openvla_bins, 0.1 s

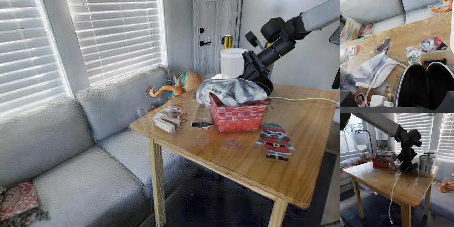R 282 -102 745, -68 52 52, 60 -2 80, 49. Camera 328, -7 -88 -47

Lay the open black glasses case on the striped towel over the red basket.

128 128 128 128 128 128 170
